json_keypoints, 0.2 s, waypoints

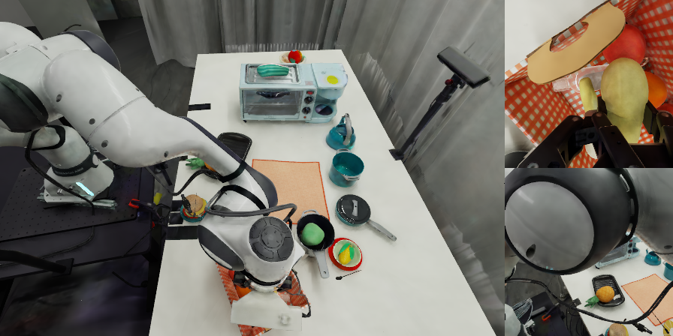R 510 -480 87, -2 2 -100, -96 29 3, 40. Camera 463 -626 793, 12 60 -79, 98 -20 -1
{"arm": {"points": [512.4, -482.5, 207.4, 538.0, -488.9, 86.6, 481.1, -471.4, 88.4]}}

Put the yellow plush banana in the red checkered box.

{"arm": {"points": [515.4, -485.4, 193.6, 524.4, -488.2, 73.5, 503.9, -481.7, 73.7]}}
